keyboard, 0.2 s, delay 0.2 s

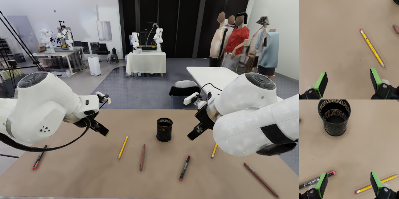R 204 410 475, -19 87 46, 75 -17 63, 81. L -222 410 485, 20 87 46, 85 9 -53, 81. Camera 534, 0 46 89, 100 0 0

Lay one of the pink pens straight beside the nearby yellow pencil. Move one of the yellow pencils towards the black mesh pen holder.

R> d22 f5 s12 k3 e3 x43 L> d6 f5 w1 k2 q1 x43
